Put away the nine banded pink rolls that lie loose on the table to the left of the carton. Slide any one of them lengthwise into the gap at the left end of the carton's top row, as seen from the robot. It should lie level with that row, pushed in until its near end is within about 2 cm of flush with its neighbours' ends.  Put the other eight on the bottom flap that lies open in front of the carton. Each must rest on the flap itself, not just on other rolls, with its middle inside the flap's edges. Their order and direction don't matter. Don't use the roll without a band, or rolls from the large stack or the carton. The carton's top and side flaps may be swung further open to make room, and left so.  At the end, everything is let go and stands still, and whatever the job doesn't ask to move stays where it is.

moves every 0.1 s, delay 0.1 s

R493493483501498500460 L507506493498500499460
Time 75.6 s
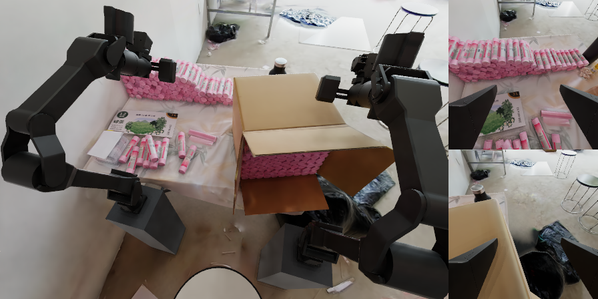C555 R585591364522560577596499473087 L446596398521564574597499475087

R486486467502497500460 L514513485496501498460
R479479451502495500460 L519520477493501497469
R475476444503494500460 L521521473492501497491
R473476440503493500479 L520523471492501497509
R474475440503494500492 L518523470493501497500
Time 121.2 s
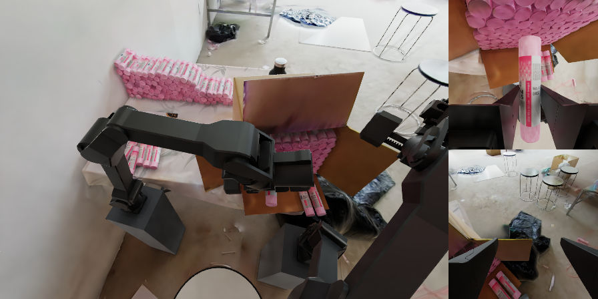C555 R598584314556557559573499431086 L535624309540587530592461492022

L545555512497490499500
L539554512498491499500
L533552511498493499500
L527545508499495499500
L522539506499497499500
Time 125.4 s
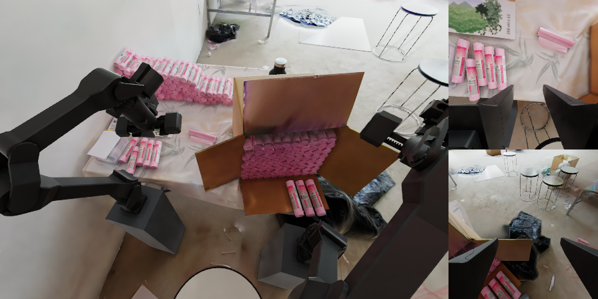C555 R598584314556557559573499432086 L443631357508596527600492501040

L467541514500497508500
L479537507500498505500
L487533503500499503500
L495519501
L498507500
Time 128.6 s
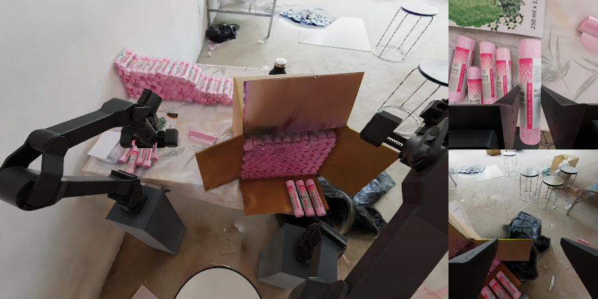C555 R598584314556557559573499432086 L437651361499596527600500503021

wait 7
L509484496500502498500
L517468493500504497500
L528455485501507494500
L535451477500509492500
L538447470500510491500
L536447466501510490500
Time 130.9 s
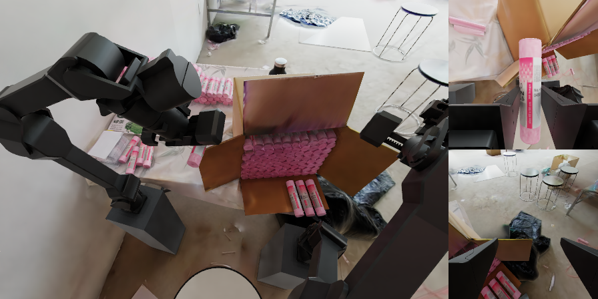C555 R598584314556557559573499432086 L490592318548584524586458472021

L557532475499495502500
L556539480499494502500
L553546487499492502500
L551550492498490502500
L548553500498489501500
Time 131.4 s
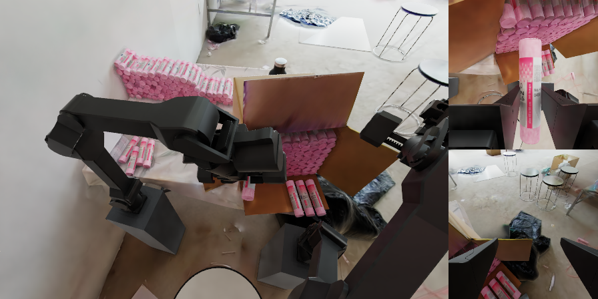C555 R598584314556557559573499432086 L520613307542586528591461484021

L547554504498489500500
L543555509497489499500
L540557513497489498500
L533555514498491498500
L528554513498493499500
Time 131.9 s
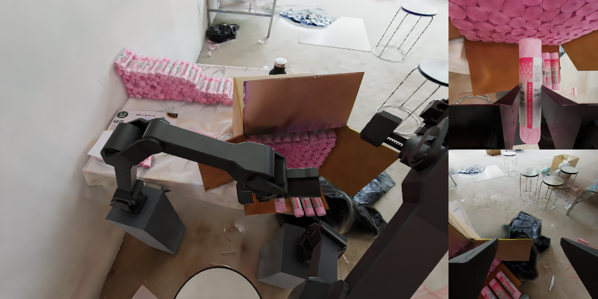C555 R598584314556557559573499432086 L541641312538587532591460502021

L522545509498495500500
L520539506499497500500
L518528503
L516521502
L508510501
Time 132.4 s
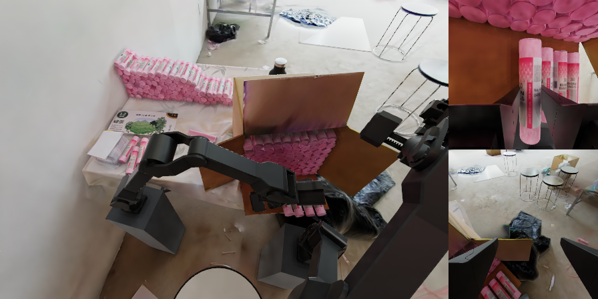C555 R598584314556557559573499432086 L551659314536588532591460507021

L503504500
L501499499
hold
hold
hold
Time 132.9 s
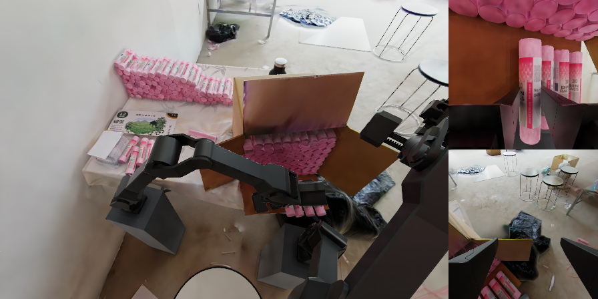C555 R598584314556557559573499432086 L551660315536587532591459508021

hold
L499499500500500500514
L500498500500500500513
L493487499500500500507
L487477499
L481461497
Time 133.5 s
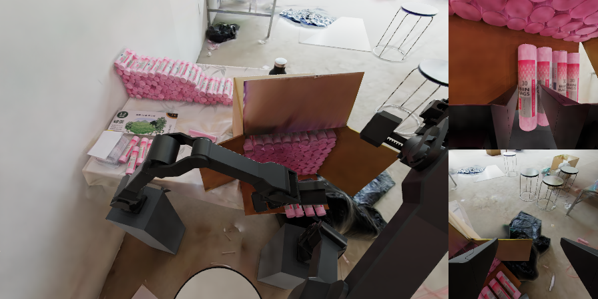C555 R598584314556557559573499432086 L549655314536587532591459507033

L476451495501501500500
L471441493501503499507
L468439493501504499507
L464438494501504498505
L461440496501505499500
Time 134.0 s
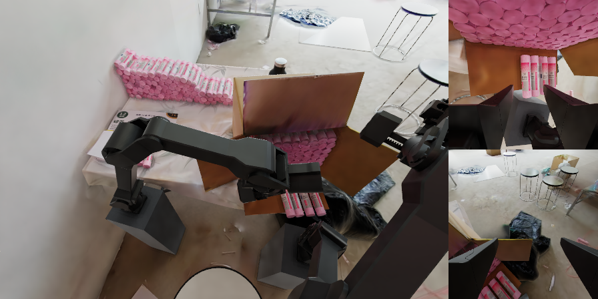C555 R598584314556557559573499432086 L535627312539586531591458503041

L457442501501505499500
L454444505501505498500
L450450511501505498500
L448453515501505499500
L444463522502505500500
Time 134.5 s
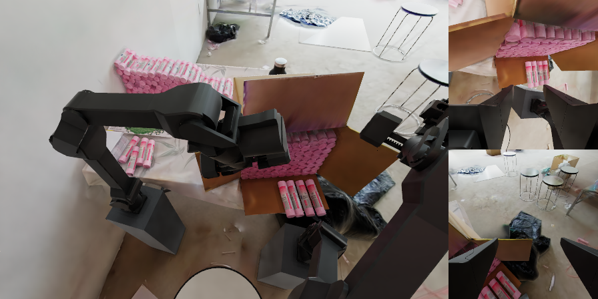C555 R598584314556557559573499432086 L512600315544585529589456494041

L442469526502505500500
L440484532503503503500
L439496535503502506500
L440514535502501510500
L442525535501500511500
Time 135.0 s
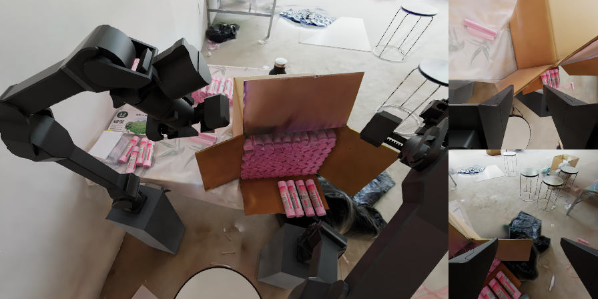C555 R598584314556557559573499432086 L482593332540587530592462488041

L446537531499499513500
L449542530498497513500
L451547528496496512500
L453548528496495511500
L454547528497495510500
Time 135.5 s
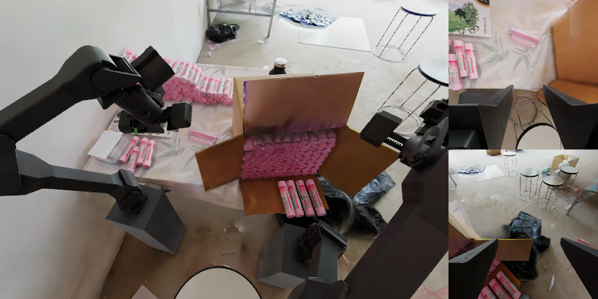C555 R598584314556557559573499432086 L457614347520594527598481495041

L453546529499494510500
L452545528500494509500
L453544525500494509500
L459541519500495507500
L466538514500496507500
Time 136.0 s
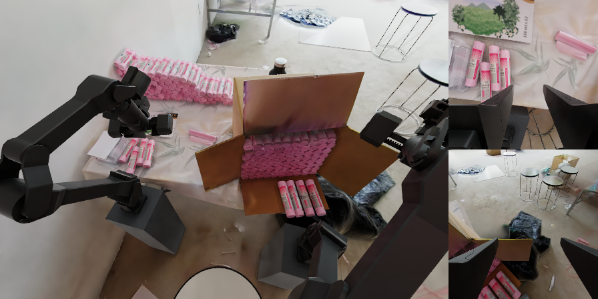C555 R598584314556557559573499432086 L436633359505596528600494504041

L477535508499497504500
L486533504500499503500
L494519501
L498507500
hold
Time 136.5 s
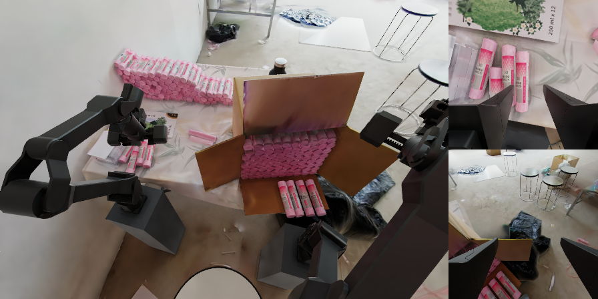C555 R598584314556557559573499432086 L428647362498596527600500506041

hold
hold
L500507500
L501515501
L501523501500501500500
L501527501499502500500
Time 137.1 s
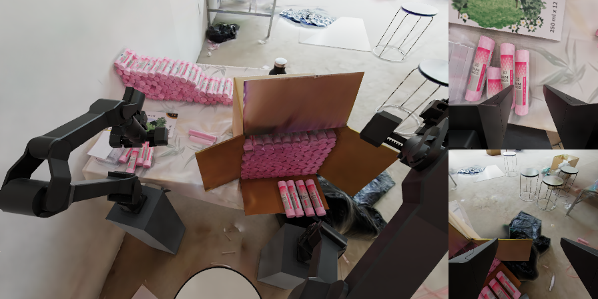C555 R598584314556557559573499432086 L428651362498596528600500506041

L502526501
L502523502
L503519501
L504517500
L503510500
